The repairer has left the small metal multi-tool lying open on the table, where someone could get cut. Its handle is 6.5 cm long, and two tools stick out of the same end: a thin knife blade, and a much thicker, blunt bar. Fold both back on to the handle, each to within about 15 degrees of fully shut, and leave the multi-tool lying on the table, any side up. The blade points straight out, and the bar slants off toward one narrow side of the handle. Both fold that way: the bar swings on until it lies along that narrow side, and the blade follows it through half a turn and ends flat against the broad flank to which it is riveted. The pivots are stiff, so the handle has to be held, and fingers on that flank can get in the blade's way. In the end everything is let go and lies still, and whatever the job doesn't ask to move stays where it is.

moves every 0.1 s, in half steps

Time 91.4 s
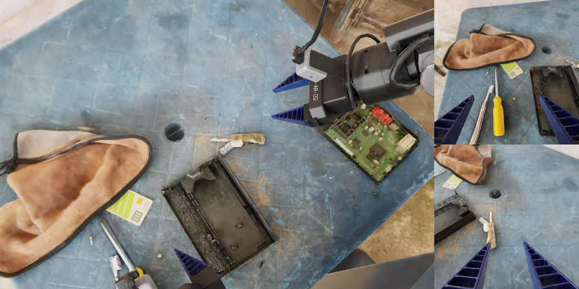C568 R524660334422563507508499600053e634598301 L471646260455558568584502554103e540584162

R500524470499480499500
R503526473500484497500
R501520479500488497500
R501516482499490499500
R501514490500492500500
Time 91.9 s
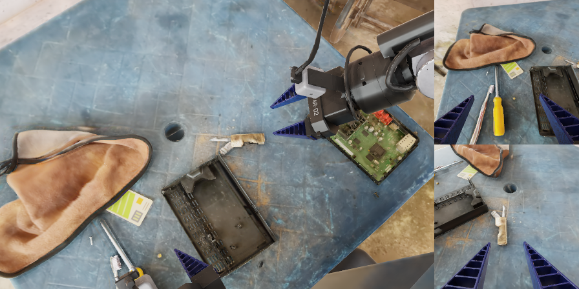C568 R524665328423564497496500600053e634596306 L471646260455558568584502554103e540584162

R501514493
R500514494500498500500
R500514494500496500500
R498514493
R500508497
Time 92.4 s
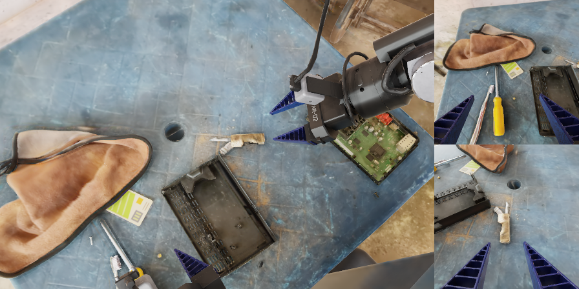C568 R524669327423564495493500600053e633596307 L471646260455558568584502554103e540584162

R500504497
hold
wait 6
R489518498500500500493
R479532496500500500493
R483526498
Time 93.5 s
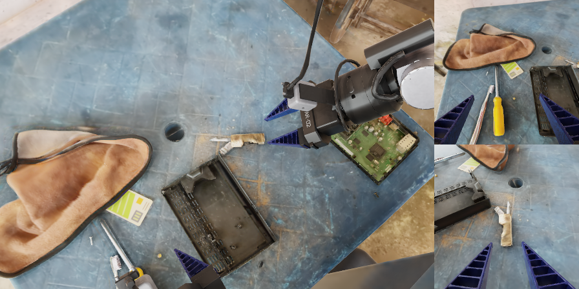C568 R522673326423564495493500600047e631598306 L471646260455558568584502554103e540584162

R489522500
R490524499
R491524497
R493518499499502499500
R494514500
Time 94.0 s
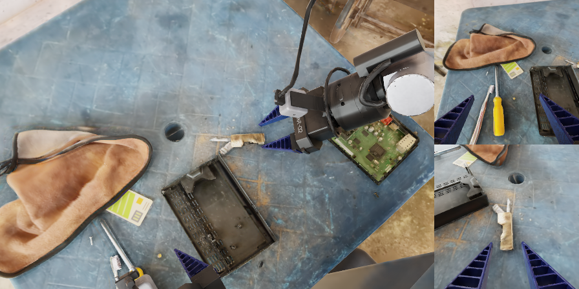C568 R520678326423564495494500600047e627600306 L471646260455558568584502554103e540584162

R497512500
R499514501
R497514500
R497512500
R497506500
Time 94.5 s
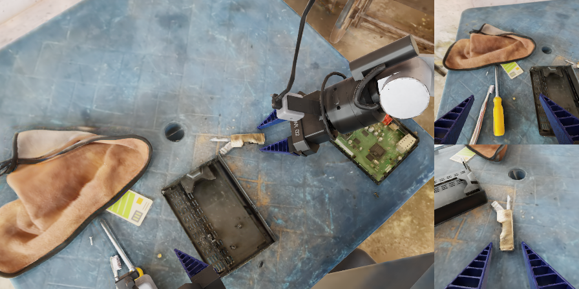C568 R519681326424564495494500600047e625601306 L471646260455558568584502554103e540584162

hold
Re502496510
Re502496510
hold
hold
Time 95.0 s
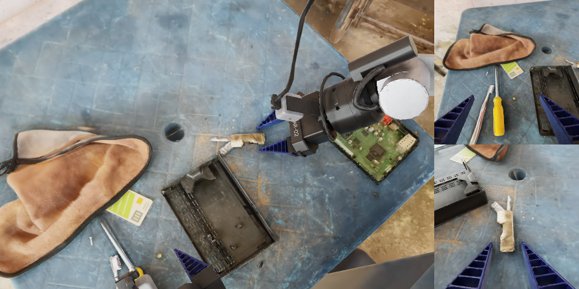C568 R519681325423564495494500600047e625601307 L471646260455558568584502554103e540584162

hold
R501500501500500500460 L500500500500500500460
R501500501500500500460 L500500500500500500460
R500500500500500500467 L500500500500500500460
R500500500500500500482 L500500500500500500460
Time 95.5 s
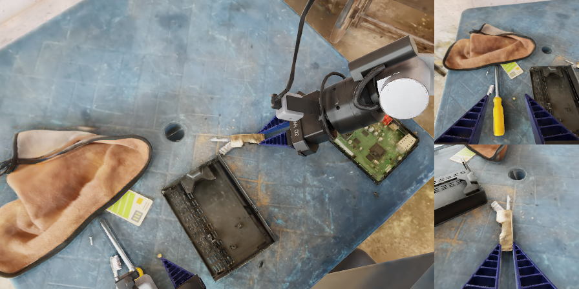C568 R519681326424564495494500600019e625601308 L471646260455558568584502554050e540584162

R500500500500500500482 L500500500500500500460
R500500500500500500482 L500500500500500500460
L500500500500500500474
L500500500500500500491
hold
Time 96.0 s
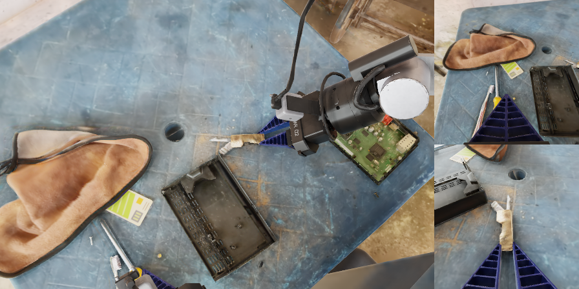C568 R519681326424564495494500600019e625601308 L471646260455558568584502554000e540584162

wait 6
R500478500
R500454500
R499442501
R499442501
R500456500486504503490
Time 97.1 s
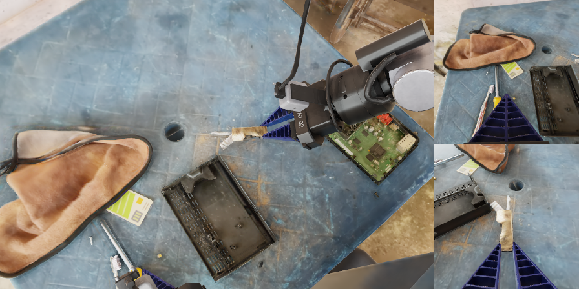C568 R519671325423564494494503600019e629599308 L471646260455558568584502554000e539584162

R499468499471506508490
R502476504466506507490 Le487498491
R500476508466508504490 Le484498491
R500476506465508505490
R500476503466506507490
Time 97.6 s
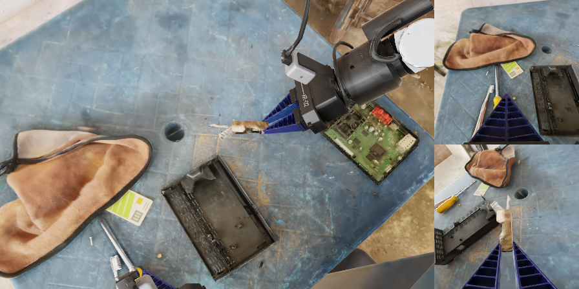C568 R519664324419556480499532595019e629596314 L471646260455558568584502554000e538583161

R502480504465506505490
R502478504465508505490
R500476503465508505490
R500476500463508507490
R499474501465508508490 L507500512503508500500
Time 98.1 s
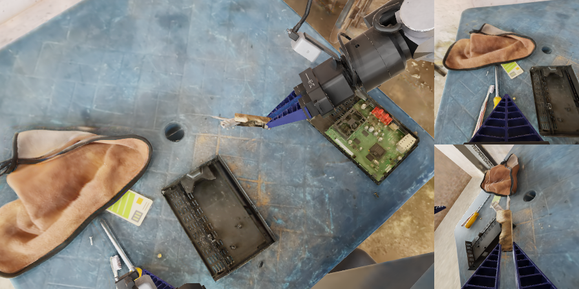C568 R520658324415542468502563577019e627597314 L471646261456558569584501554000e536583161

R500476500463508507490 L515500528507514501500
R500476500463508507490 L526500546511524500500
R501476499463508507490e480516487 L536500558514532500500e410508482
R503476497463508507490e481516485 L537500562514534502500
R501476499463508507490 L537502562516534501500
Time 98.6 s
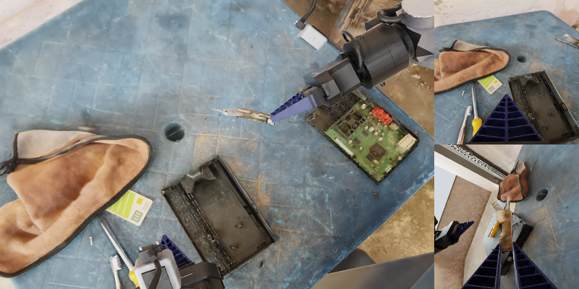C568 R520652323411525462502585552019e623600312 L479645274474548584595497531000e518585158

R503478497463508507490 L537502562516534501500
R501476496463508507490 L536504561516534501500
R505478494463508507490 L536502564516534501500
R507478493463508507490 L535504563516536504500
R510482490463506507490 L536504564517536502500
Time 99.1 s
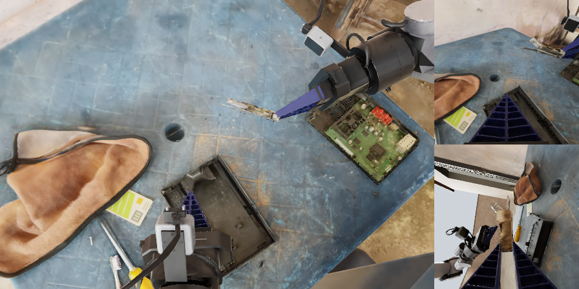C568 R522646321407507463499598521019e620602310 L489645291502534594600495500000e490588166

R511484488463506507490 L536506561516534501500
R511486488463508507490 L535506563514534502500
R512488487463508507490 L535506563514534502500
R515494484462508505490 L532506563514534502500
R514496485466508507490 L529508557514532502500
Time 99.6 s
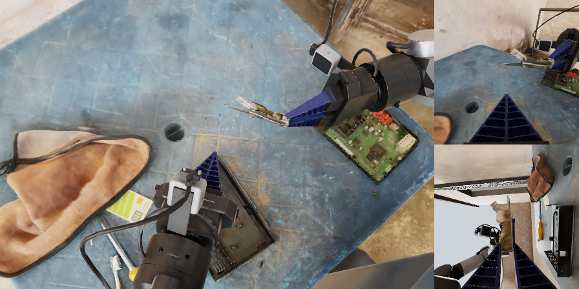C568 R525643318405491469494599488019e618604307 L498645307530520593595498470000e469589187

R510500490479506505490 L517508538509520503500
R503500497490502502490 L515508531503510503500
L517506529
R500496500 L515504531
R499496499 L511506524
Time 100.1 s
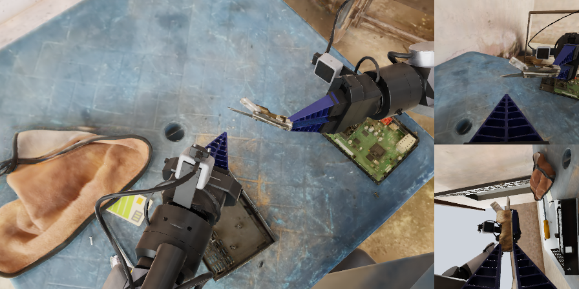C568 R526643317405488471493598482019e617605305 L501646314537518591593500463000e466591198

L508504518500502500500
L506504514
L505504513
L506504511
L506504511
